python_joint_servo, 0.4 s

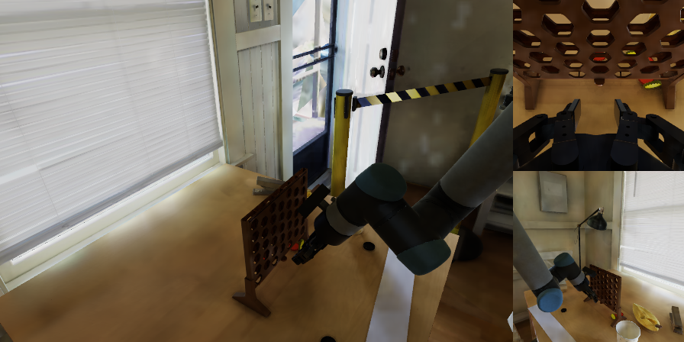R joints -202 -61 127 -189 -82 -12, 599 -63 98, 54 -8 -84, -14 -99 0, 40. Camera 402 486 633, 43 -77 -47, -88 -46 -6
arm.servo_j([-3.525, -1.057, 2.222, -3.300, -1.440, -0.203])
arm.gripper.move(0.040)

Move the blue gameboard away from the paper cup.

arm.servo_j([-3.510, -1.123, 2.146, -3.083, -1.480, 0.012])
